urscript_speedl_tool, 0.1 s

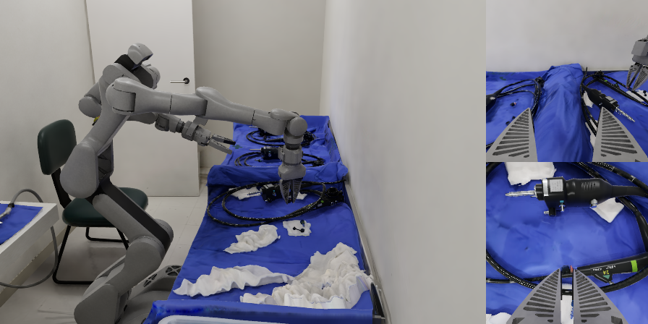R 186 757 1635, 1 99 16, 95 -6 30, 19. L -52 653 1984, 93 36 -10, -11 0 -99, 119. Camera 835, 0 34 94, 100 0 0

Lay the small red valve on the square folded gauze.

speedl(in_tool([-0.120, -0.031, -0.019, -0.04, -0.02, 0.41]), a=5) # right
rq_move(221) # right
speedl(in_tool([0.000, 0.000, 0.000, 0.00, 0.00, 0.00]), a=5) # left
rq_move(2) # left
